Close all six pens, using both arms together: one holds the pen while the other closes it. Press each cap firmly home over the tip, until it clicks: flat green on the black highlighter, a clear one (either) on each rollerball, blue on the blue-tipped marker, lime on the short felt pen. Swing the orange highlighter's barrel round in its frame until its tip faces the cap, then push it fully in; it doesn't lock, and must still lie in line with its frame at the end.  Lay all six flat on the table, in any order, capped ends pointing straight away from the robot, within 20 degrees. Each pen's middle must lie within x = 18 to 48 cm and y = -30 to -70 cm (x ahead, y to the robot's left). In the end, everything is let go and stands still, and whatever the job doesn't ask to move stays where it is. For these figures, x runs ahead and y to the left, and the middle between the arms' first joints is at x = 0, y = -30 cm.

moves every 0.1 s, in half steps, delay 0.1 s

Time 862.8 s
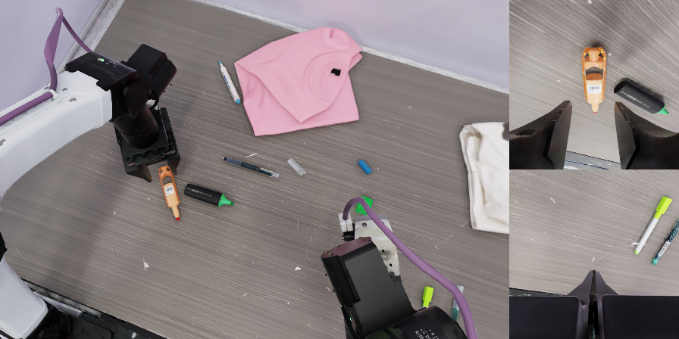C570 R537656250518593532598479506000 L452675312500600501595500532042

R455462482509488478500
R440460481510482475500
R455466487510486481500
R457466488513488483500
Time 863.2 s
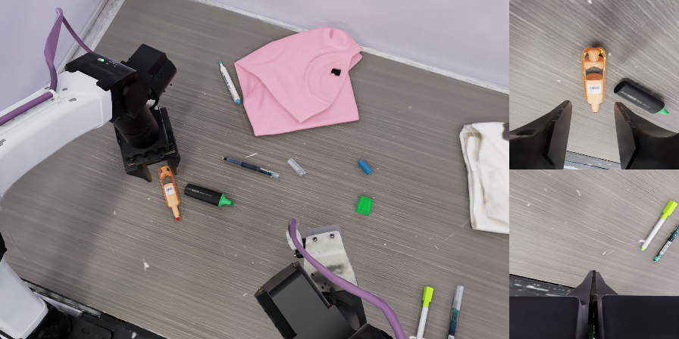C570 R526652247521591537594471517000 L452675312500600501595500532042

R457466488517486481500
R442460487520480480500
R426464484523474481500
R436468487524478483500
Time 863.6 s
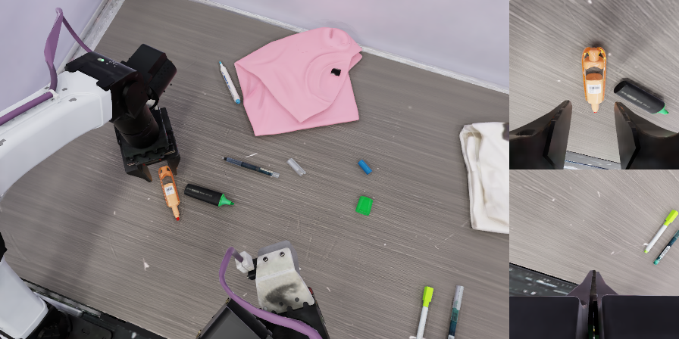C570 R516650244522587544590464526000 L452675312500600501595500532042

R446470492524480485500
R466472500521488488500
R473478501520490491500
R478484504518492491500
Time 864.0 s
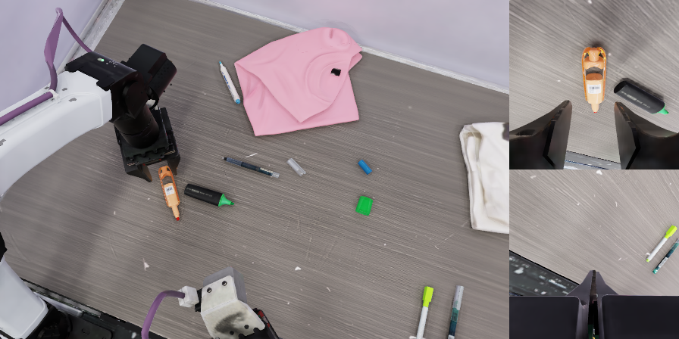C570 R506649241521583552584458534000 L452675312500600501595500532042

R478488504518490491500
R476490504517490494500
R479488507516492496500
R482488509516494496500
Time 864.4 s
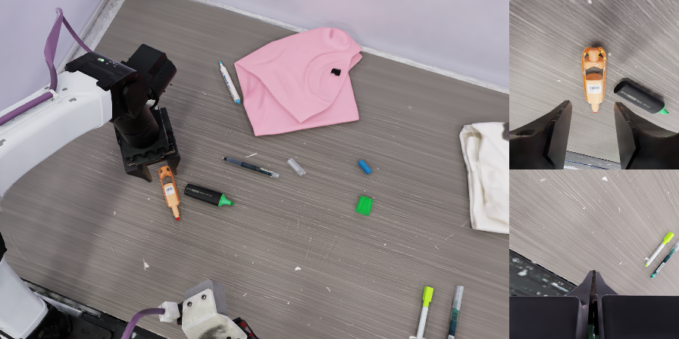C570 R502650240520580556581454536000 L452675312500600501595500532042

R484490508514494497500
R483492506514494497500
R483492506514494497500
R489490506513494495500
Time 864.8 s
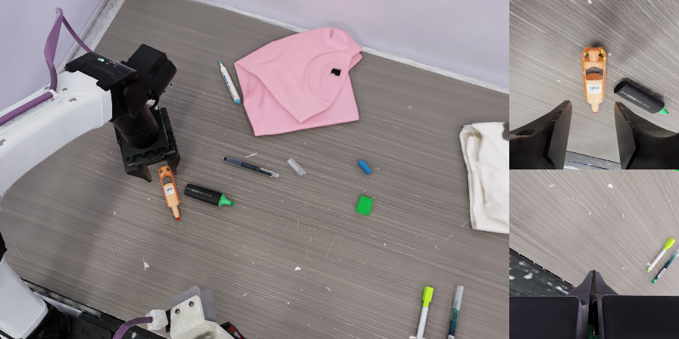C570 R499651240518579559580453538000 L452675312500600501595500532042

R494490506511496496500
R501490508511498496500
R503488508509500497500
R505488507509500495500
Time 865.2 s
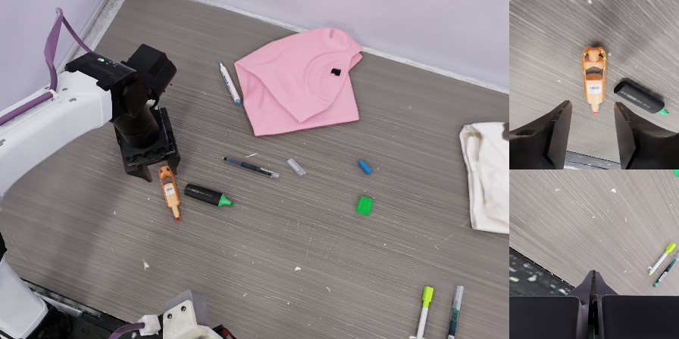C570 R497651240517578561579453538000 L452675312500600501595500532042

R505490507509500495500
R504490505507500495500
R505492502505500496500
R505494502
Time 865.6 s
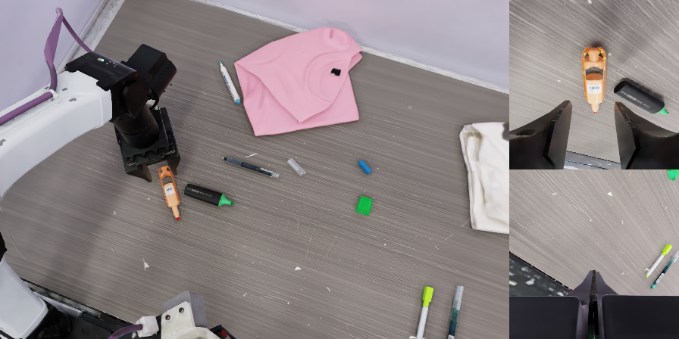C570 R497650240518576563579451537000 L452675312500600501595500532042

R504496501
hold
hold
hold
